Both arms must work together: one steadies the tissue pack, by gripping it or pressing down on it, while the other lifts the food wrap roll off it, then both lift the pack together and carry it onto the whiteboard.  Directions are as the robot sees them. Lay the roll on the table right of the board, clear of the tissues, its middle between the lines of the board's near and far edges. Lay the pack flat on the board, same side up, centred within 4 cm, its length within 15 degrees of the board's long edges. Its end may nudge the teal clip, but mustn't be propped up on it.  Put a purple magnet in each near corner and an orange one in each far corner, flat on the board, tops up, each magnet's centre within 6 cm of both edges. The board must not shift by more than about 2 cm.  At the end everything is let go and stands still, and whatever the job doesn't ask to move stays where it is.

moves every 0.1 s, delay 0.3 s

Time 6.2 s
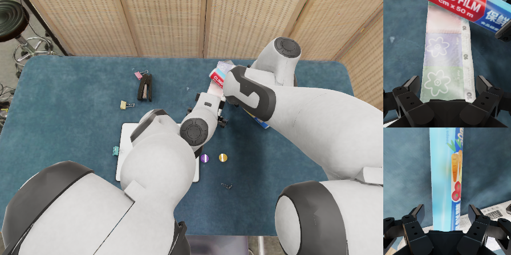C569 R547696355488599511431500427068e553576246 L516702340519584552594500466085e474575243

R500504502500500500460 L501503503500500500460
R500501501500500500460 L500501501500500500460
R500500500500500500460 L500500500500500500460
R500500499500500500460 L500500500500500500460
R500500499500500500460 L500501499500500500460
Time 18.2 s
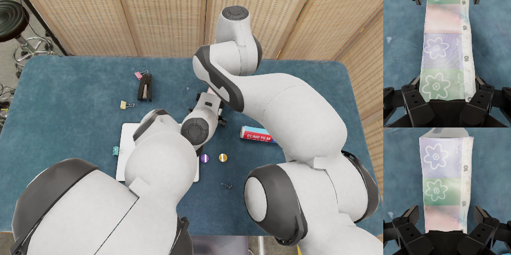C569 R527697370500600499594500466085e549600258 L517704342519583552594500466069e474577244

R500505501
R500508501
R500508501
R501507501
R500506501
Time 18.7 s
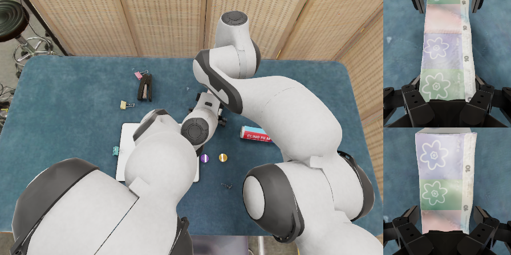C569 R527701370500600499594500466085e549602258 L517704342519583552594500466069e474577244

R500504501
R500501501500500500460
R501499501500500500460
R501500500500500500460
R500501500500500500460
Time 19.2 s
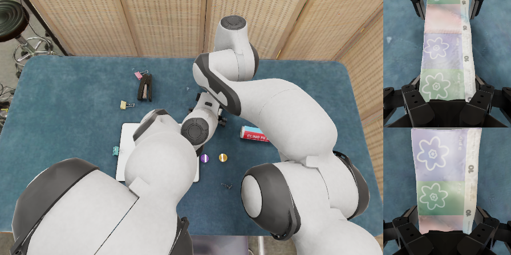C569 R527704371500600500594500466083e548604259 L517704342519583552594500466069e474577244

R500502500500500500460
R500502500500500500460
R500502500500500500460
R500502500500500500460
R500502500
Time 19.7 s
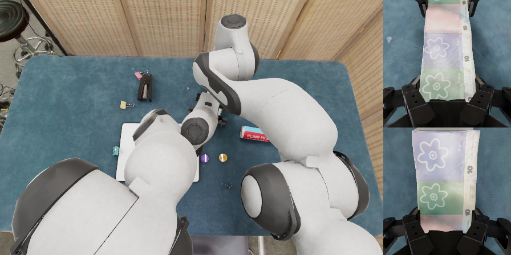C569 R527703371500600499594500466067e548604259 L517705342519583552594499466069e474577244

R500502500
R500502500
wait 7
R500502500
hold
R500489500 L500487500
R500477500 L500475500
R500464500 L500462500
R500461499 L500459500
R500479498 L500477499
R500495499 L500493499
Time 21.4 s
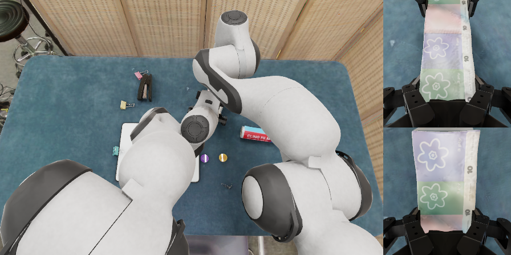C569 R527700371500600499594500466067e548603258 L517701342519584552594499466069e473575243

R500503499 L500501500
L501498501
R501495501 L502495502
R501496501 L501495501
L501497500
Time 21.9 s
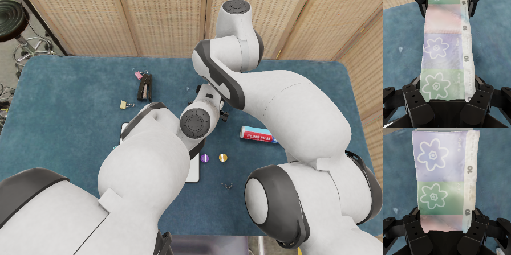C569 R527691370500600499594500466067e548598257 L516692341519584551594500466068e470568240

hold
hold
hold
hold
hold
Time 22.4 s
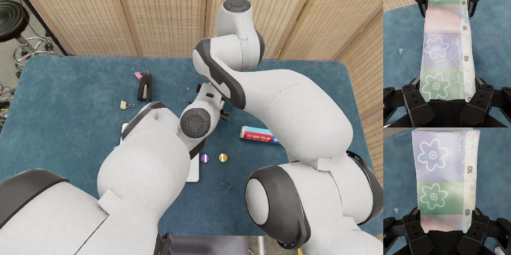C569 R527690371500600499594500466067e549597257 L517691342519584552594500466069e470568239

hold
R495501493500503500490 L491500495500503500490
R489502486500506500490 L483500490500506500490
R483502478501510500490 L473501483500510500490
R481501475501511500490 L470501481500511500490
R482502474500512499490 L471501480499511500490
R489502483500507499490 L482501487499507499490
R488501483500508499490 L481501488500508499490
R487502479500510500490 L478502486500510500490
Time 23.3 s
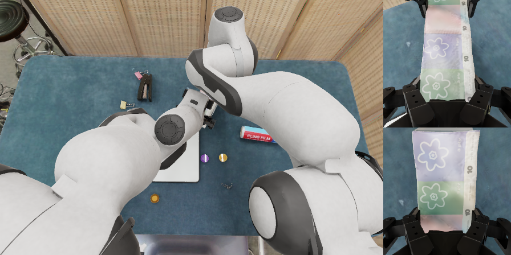C569 R520690362499600500589500453067e548588253 L505691335525583549589501453068e459563242

R480502472500512500490 L469502480499512500490
R484499480501508500490 L478500486499508499490
R487499481501508499490 L481501487500508499490
R486501477500510500490 L479502485500510500490
R479502471500513500490 L470503481499512500490
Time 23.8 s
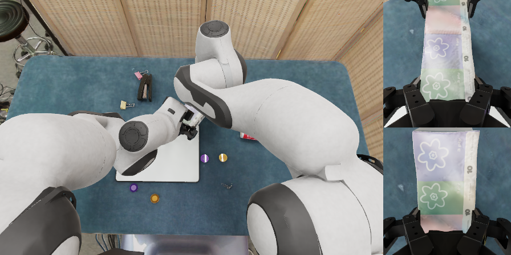C569 R511691352500600499580500440067e545580249 L492692327533584544580500439067e443560245

R484500481500508500490 L478501488499508499490
R487499482500508500490 L482500489499508499490
R486501477500510500490 L480502486499510500490
R478501470501513500490 L470502481500513500490
R484500482501507499490 L480501489500507499490
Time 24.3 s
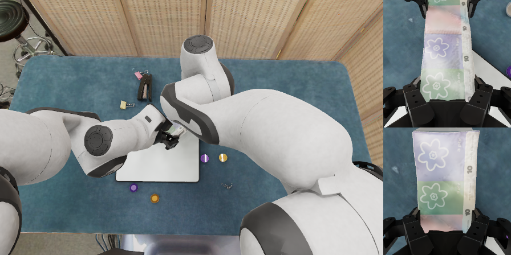C569 R503692342500600500569500428067e541574244 L480692321540583538569500428067e428559247

R489500484500507500490 L486501491499507499490e461509499
R488501480500510500490 L484502490499510500490e470510502
R476500471501514501490 L469502484500513500490
R481499480500508500490 L478501488500508499490
R487501483500508500490 L485502491499508499490
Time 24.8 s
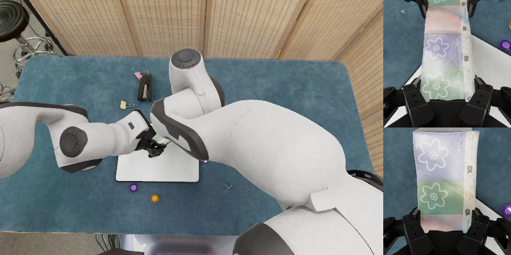C569 R496693331500600499556499417067e537569239 L470693314545584531556500417067e412561247

R486503480500511500490 L483504491500510500490
R477504472501514500490 L473505485499513500490
R479505475501512500490 L476507488499511499490
R487507483500510501490 L485509494499510499490e486514508
R492508488500508501490 L491510497499508499490e485515509
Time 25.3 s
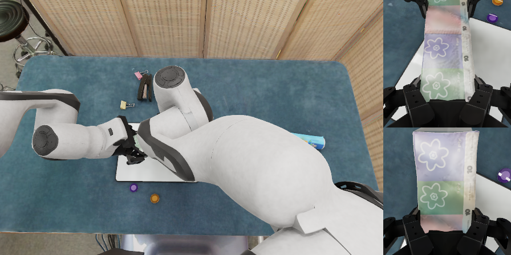C569 R487694321500600499541499409067e534565235 L459694308550584523541500409067e407563249

R491506490501507501490 L491508497500506499490
R491503492501505500490 L491505497500504500490
R495504495500504500490 L496506499499504500490
R499506499500503500490 L500507502499503500490
R500507500501503500490 L501509503500502499490e490512506
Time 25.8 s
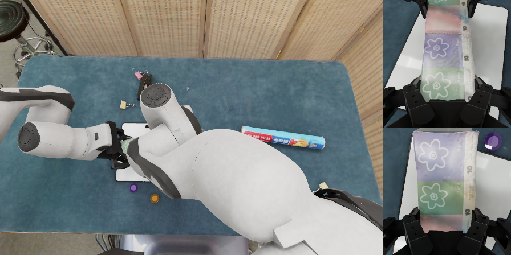C569 R479698311500600499524499403067e529564232 L449698304553584514524500403067e402569252

R498507499 L499509502500502499490e486512504
R496506499501503500490 L498508501500502499490
R498506500 L499508503499502500490
R500504501 L501505503
R499502501 L501503502
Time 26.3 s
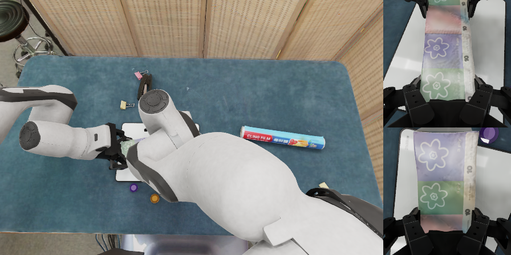C569 R479701310501600500520499402067e528565233 L448701304554583511520500402067e399572254

L500502500
L500502500e495503500
hold
hold
hold
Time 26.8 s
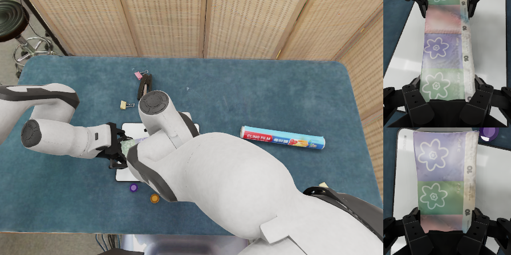C569 R478702310501600500517500402067e527566233 L448703304554583509517500402068e399574255

hold
hold
hold
hold
hold
hold
